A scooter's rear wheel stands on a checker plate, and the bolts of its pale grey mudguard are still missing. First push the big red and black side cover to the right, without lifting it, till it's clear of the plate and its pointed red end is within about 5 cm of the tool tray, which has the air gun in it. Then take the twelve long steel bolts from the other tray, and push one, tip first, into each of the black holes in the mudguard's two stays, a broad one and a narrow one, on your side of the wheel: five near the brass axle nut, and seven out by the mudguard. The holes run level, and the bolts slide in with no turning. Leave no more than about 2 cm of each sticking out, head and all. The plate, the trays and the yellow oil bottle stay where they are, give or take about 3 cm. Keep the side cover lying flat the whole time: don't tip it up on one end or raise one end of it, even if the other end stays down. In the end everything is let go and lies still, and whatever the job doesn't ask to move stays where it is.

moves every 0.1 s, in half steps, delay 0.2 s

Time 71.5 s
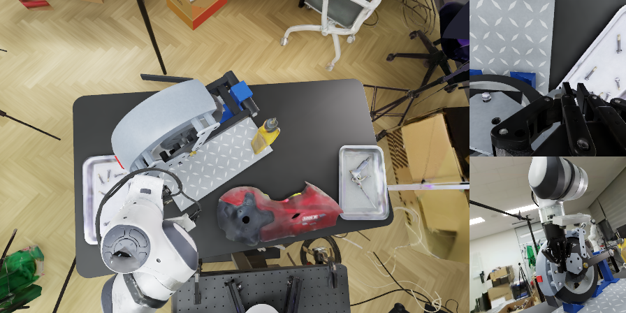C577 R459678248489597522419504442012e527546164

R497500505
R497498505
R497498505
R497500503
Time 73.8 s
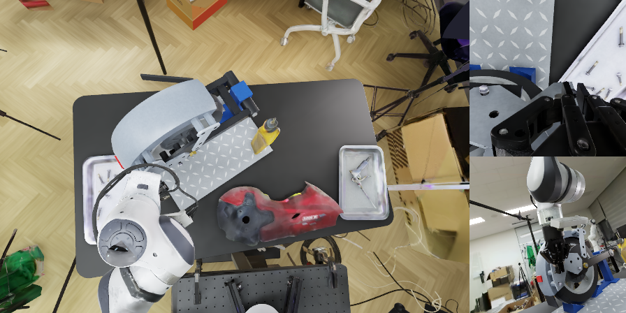C577 R457678251488597523419504442012e525548165

R492502517
R493502515
R495502513
R495500511497498497490
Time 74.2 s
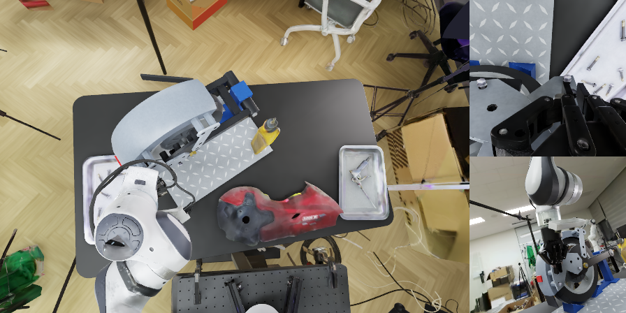C577 R455678254488596524418504442012e524549167

R499500506495498497490
R502500502495496497490
R504500499497496497490
R504500499497496497490
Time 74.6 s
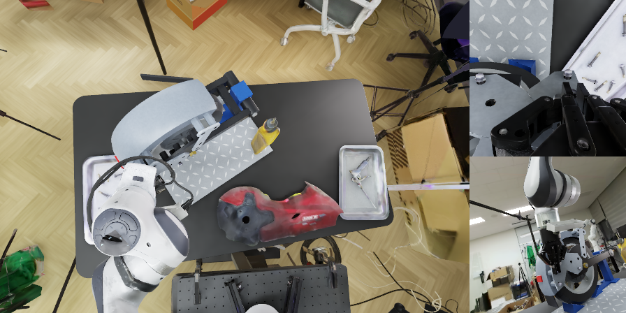C577 R454678256488596524418503443012e523549168

R504500499497496497490
R504500499497496497490
R504500499
hold
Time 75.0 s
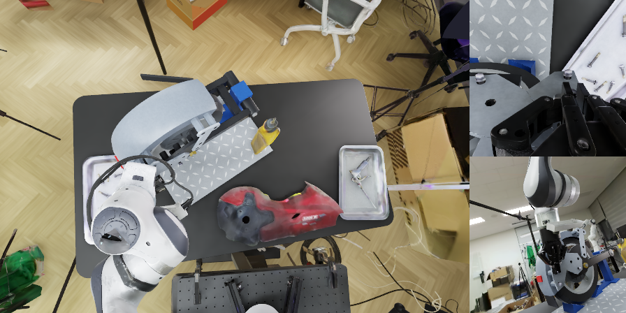C577 R454678256488597523418503442012e523549168

hold
hold
hold
hold
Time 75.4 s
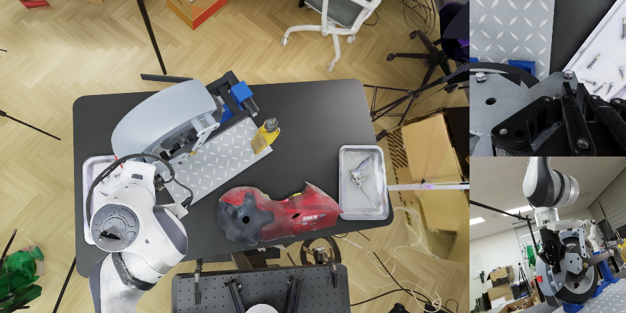C577 R454678256488597522419503441012e523549168

hold
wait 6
R502502498500500498514
R502502498500500498513
R505502497500500500513
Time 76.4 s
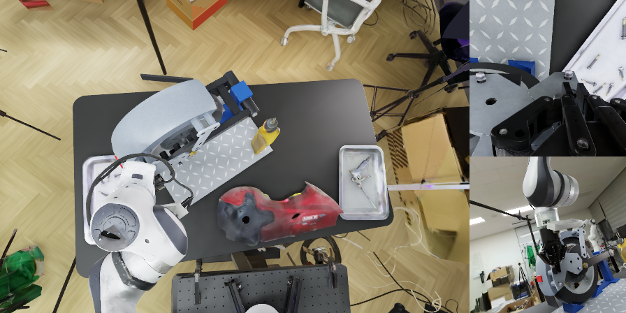C577 R454678256488597522419503441012e523549168

R503498495502500500506
R512498474
R520498453
R519502432
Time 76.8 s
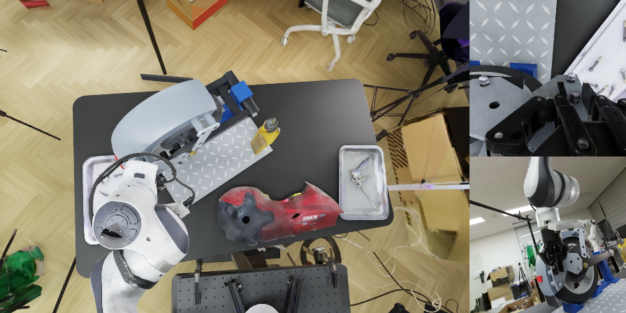C577 R455678255489597521419503442025e523549168

R509500420
R476504433504492501500
R447510452502488500500
R424516473500484498523
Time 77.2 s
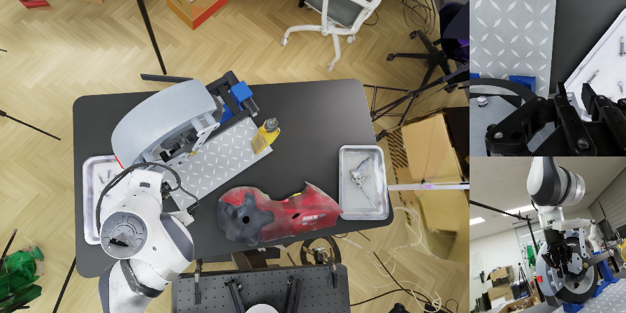C577 R458682248491598519420504441025e524549167

R412524489498482498523
R403532502495478495522
R399536511495476493513
R399540515494476490500
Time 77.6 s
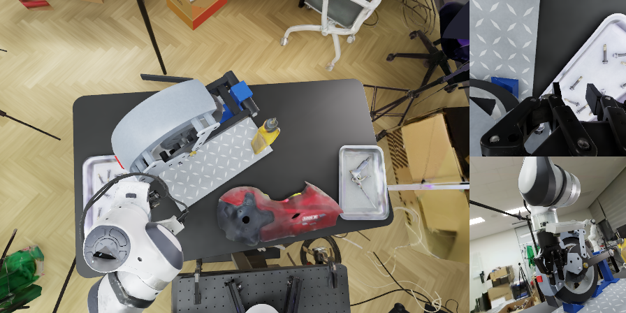C577 R452683243490598517423503436036e522549166

R397540514496476491500
R395542514496474491500
R395542514496474491500
R397542514496474491500
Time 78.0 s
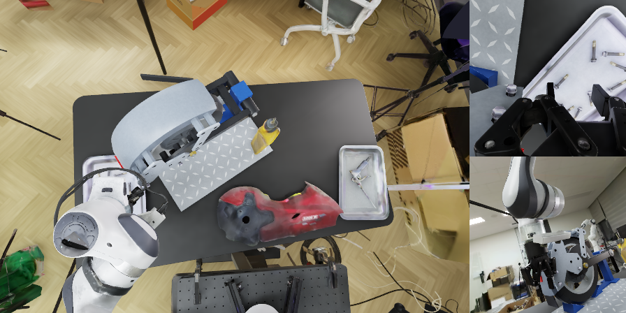C577 R439689243494599511431504427049e514556173

R398542517498474489500
R400544519498474489500
R400546519498474489500
R420534517500480492500
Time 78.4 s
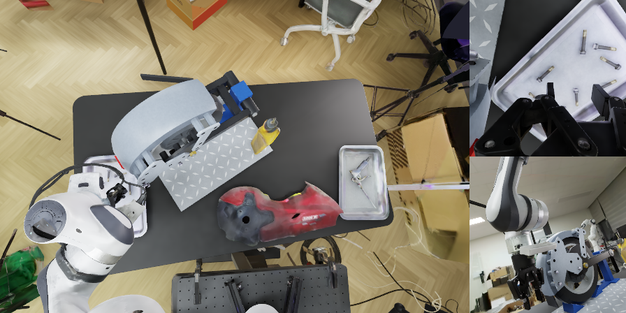C577 R428694243497600507439503421049e507563178

R426534519501482494500
R435530519503484495500
R437526517503486495500
R446520513503488495500
